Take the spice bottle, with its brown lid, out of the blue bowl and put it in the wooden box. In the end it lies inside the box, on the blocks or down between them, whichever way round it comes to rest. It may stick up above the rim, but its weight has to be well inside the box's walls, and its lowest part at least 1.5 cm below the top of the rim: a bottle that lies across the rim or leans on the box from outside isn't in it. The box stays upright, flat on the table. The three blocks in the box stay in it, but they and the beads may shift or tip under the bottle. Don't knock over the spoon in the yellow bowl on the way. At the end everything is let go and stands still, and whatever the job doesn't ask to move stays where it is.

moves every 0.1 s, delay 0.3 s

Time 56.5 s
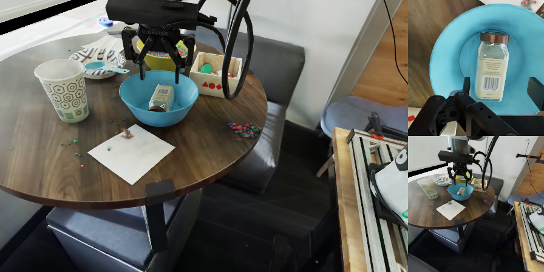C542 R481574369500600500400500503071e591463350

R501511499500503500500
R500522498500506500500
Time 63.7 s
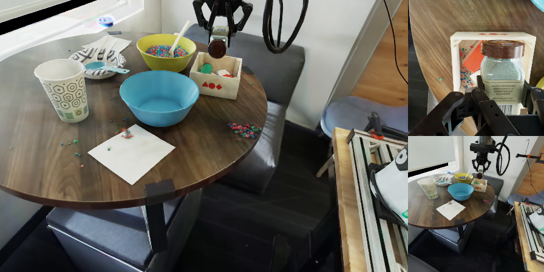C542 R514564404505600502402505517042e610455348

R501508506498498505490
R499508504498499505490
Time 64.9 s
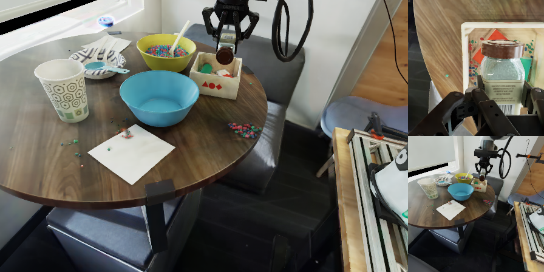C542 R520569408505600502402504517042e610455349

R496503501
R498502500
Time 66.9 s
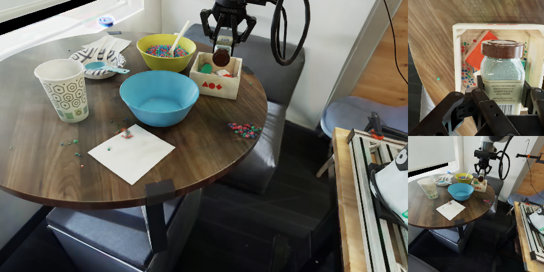C542 R517572408500600500401500516042e610456350

R498514501
R498511501
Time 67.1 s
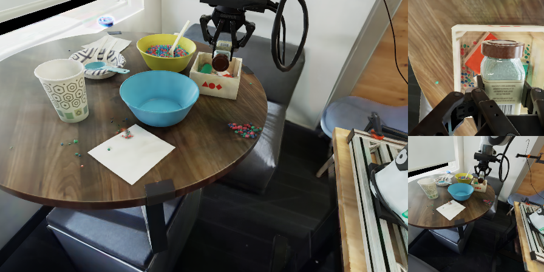C542 R517575408500600500401500516042e608456350

R499511501
R499511501
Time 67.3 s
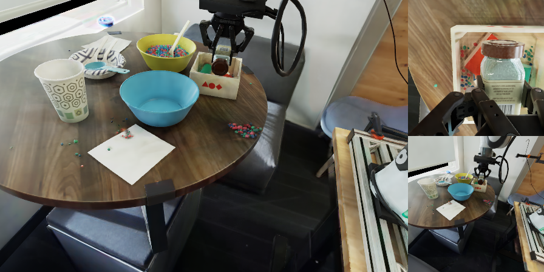C542 R517578408500600500401500516042e607457351

R499512501
R499512501
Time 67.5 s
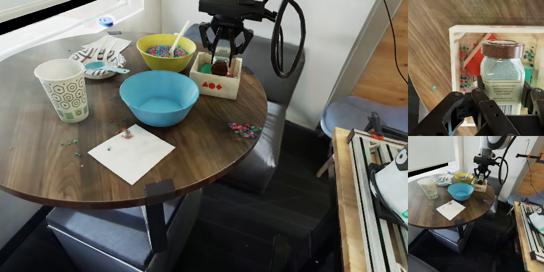C542 R517579408500600500401500516042e607457352

R499510501
R499507501
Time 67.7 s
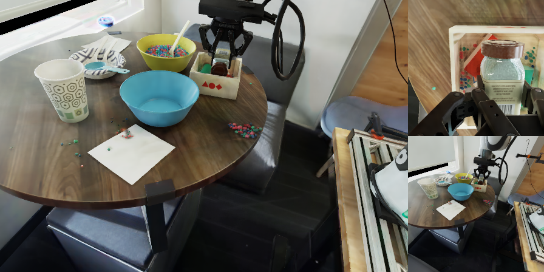C542 R517580408500600500401500516042e606457352

R499505501
R499503501
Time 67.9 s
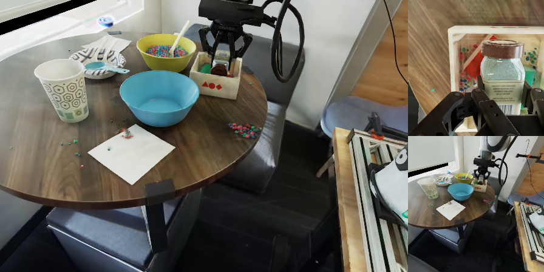C542 R517581408500600500401500516042e606457352

R499502501
R499502501
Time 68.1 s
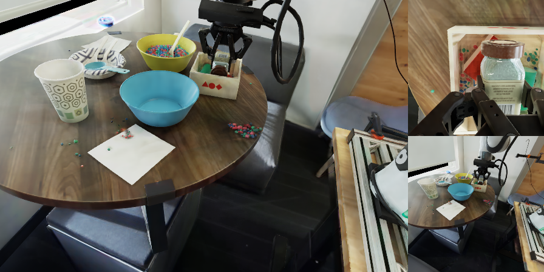C542 R517582408500600500401500516042e605457353

hold
hold
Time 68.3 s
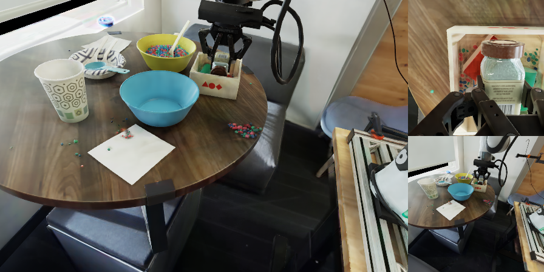C542 R517582408500600500401500516042e605458353

hold
hold
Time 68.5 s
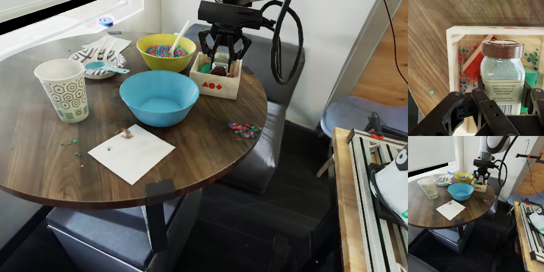C542 R517583408500600500401500516042e605458353

R500500501500500499522
R500500501500500499522
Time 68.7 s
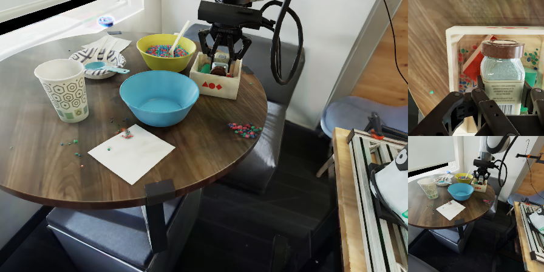C542 R517583408500600500401500516042e605458353

R500499501500499499522
R500498501500499499515
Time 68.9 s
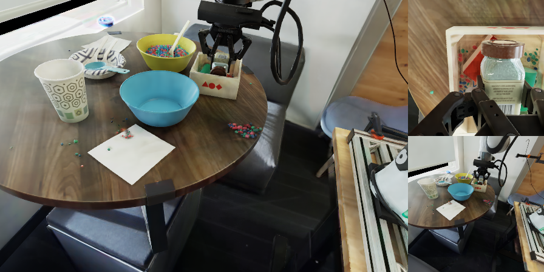C542 R517583408500600500401500516042e605458353

R500491501500500499507
R500485501
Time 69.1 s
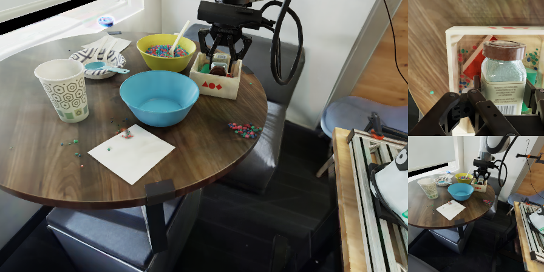C542 R517583408500600500401500516054e605458353

R501473501500500499507
R503462499499500499507
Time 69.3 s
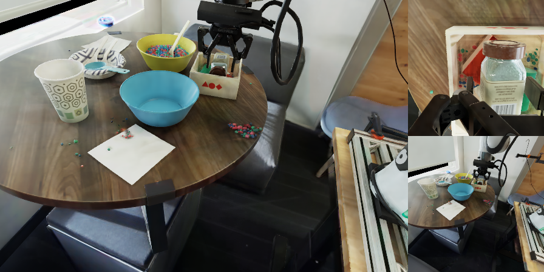C542 R517582408500600500401500516064e605458353

R505449498499500499508
R506440497
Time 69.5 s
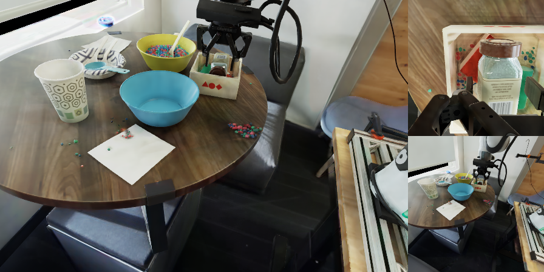C542 R516581408499600501401499516065e605458353

R507441497
R507446496
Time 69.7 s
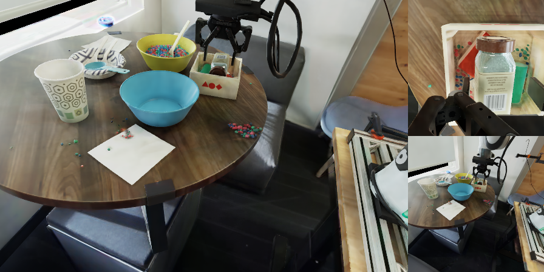C542 R515577409500600501401499516072e606457352

R507464496
R506480495
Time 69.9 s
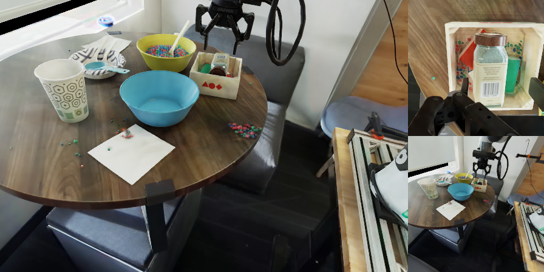C542 R515569409500600501401499516074e609456350

R506492495
R506498496
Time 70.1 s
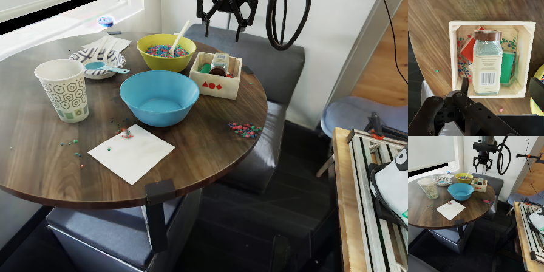C542 R515561409499600502401499516074e612455348

R505498496
R505498496
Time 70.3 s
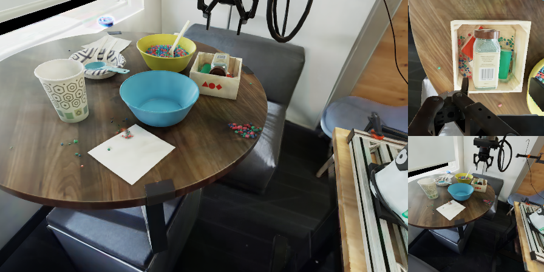C542 R516558409499600502401499517074e613455347

R504498496
R502497497
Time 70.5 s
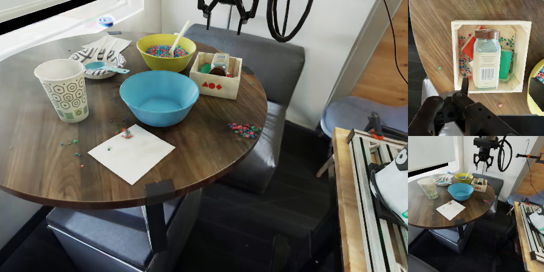C542 R516558409499600502401499517074e613455347

R501497498
R500497498
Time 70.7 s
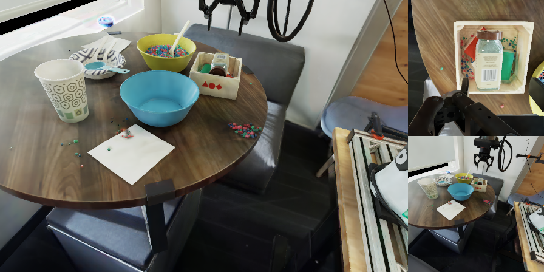C542 R517558409500600501401500517074e613455347

R500498498
hold
